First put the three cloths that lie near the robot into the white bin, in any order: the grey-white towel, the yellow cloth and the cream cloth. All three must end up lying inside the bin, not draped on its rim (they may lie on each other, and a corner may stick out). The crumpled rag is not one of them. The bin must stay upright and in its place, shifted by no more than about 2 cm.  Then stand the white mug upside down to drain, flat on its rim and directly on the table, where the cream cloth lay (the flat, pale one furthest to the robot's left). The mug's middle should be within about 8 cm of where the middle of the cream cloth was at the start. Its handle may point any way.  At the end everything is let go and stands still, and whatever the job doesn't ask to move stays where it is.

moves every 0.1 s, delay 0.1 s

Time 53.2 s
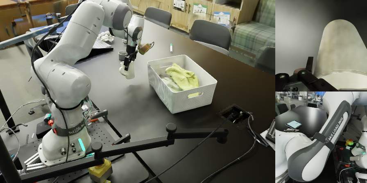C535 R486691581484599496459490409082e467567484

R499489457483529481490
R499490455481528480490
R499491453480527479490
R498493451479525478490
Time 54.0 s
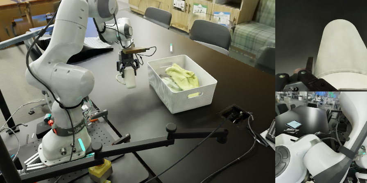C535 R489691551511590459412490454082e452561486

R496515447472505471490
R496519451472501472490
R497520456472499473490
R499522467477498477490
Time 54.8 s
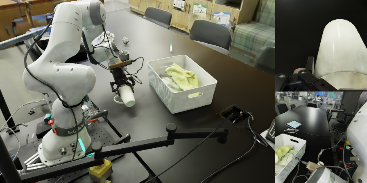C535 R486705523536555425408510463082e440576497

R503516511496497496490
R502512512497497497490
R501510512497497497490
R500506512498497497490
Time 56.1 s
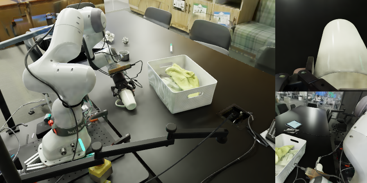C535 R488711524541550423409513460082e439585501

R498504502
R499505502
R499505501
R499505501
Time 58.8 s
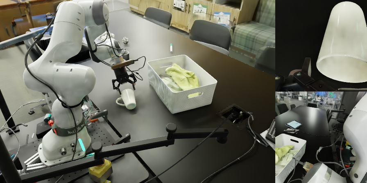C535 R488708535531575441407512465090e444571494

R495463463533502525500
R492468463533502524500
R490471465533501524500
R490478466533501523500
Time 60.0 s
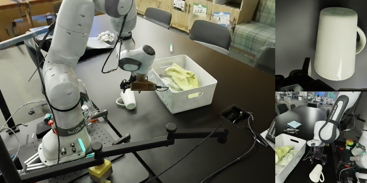C535 R491698523472591531406480473090e474545449

R495518486532499518500e571546434
R493520494530500516500
R488525508523499512500
R482528517517498508500
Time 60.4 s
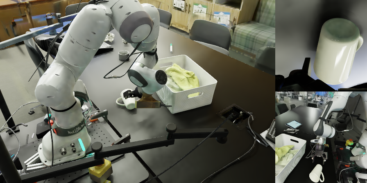C535 R494703516460573555409474469090e492556432

R478528521512498505500
R478527519509497504500
R483520511505498502500
R488514504503498500500
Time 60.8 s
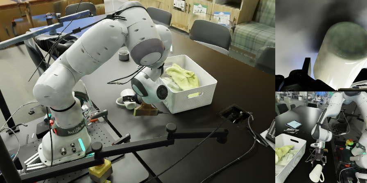C535 R490710522456563564410471466090e503569426

R491509499501498499500
R491505496500497498500
R491503494500497498500
R490503494500497498500
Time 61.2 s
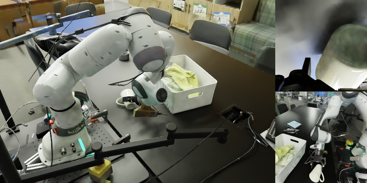C535 R490712524455561566410471466090e505573426

R490503493499497498500
R491503493499497499500
R494501494
R497499495
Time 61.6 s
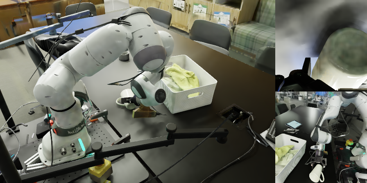C535 R488713523455561565411472464090e505573427

R500497497
R501496498
R501497499
R500498500
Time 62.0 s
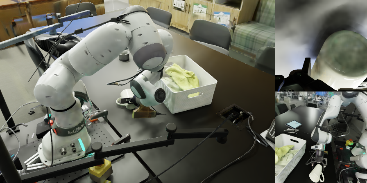C535 R488713522455562564411473464090e505572428

hold
R498499501
hold
hold
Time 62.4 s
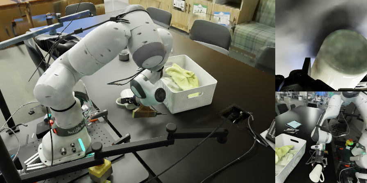C535 R488713522455562564411473463090e504572428

hold
hold
R501500501500501500460
R501500501500501500460
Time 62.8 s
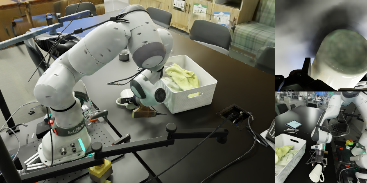C535 R487713522454562564411473463088e504572428

R501500501500500500460
R501500501500500500460
R501500501500500500460
R501500501500500500460
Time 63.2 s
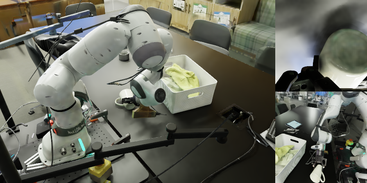C535 R487713522455562564411472464068e504572428

R501500501500500500460
hold
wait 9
R499486501497503503490
R498471501494506507490
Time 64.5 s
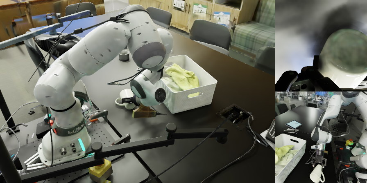C535 R488713522455562564411472464068e504571428

R494462505487512512490
R489455507482516517490
R483458508478518520490
R480463509476520522490
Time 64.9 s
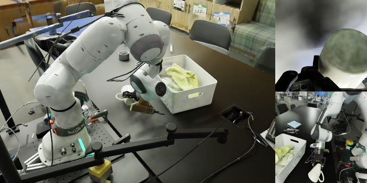C535 R488706525454563563412457479068e500565430

R478468510475521523490
R479471510475522523490
R481474509476523523490
R483476509476523523490
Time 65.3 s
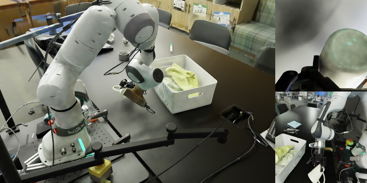C535 R482698530451567556424436509068e491556438

R484478509476524523490
R485480509476524523490
R486483511476523523490
R486484512476523523490
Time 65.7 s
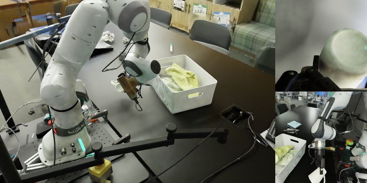C535 R477693534448568551446427542068e485551444

R487487514476522524490
R487489515476522524490
R488493515476523524490
R488495516477523524490
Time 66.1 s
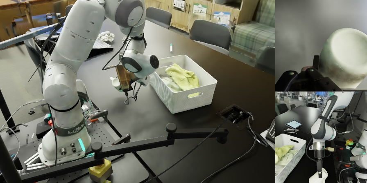C535 R472691538443567547476432569068e481549448

R488498516477523524490
R487501517477522524490
R487504518477522525490
R486507519477523525490
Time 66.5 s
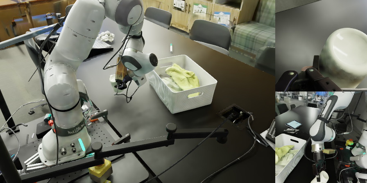C535 R468690542439565545508449586068e480550452

R486508520477523525490
R487508520478523525490
R489513519481520522490
R491518517485517520490
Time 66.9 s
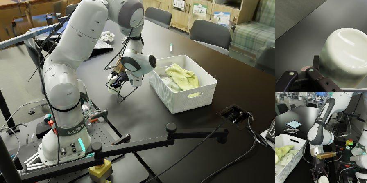C535 R463693546434562543536475590068e482554457

R495526514491512514490
R498532511496508510490e516531519
R500529509499506506490
R501524509500504504490
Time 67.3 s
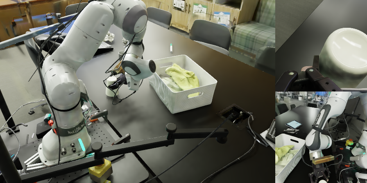C535 R461700548432559543547490588068e485560461

R501518509501503503490
R502514509502502502490
R503509507502502501490
R502506506503502501490
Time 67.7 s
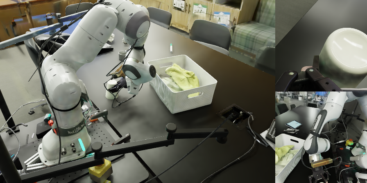C535 R461705549431558543549493587068e488565463

R502503505502502500490
R502503504
R501503504
R501503504
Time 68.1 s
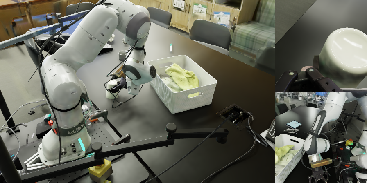C535 R461706549431557544549493587068e488566464

R501503503
R501503502
R501503501
R501502500
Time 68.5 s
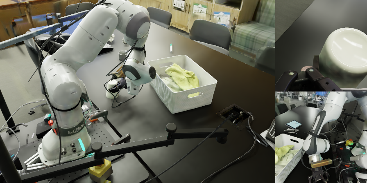C535 R461706550431557546550491586068e488566464

R501502500
R501502499
R501502499
R501502499
R500502499
R501502499
R500502499
R501502499
R500502499500500500522
R500502499500500500522
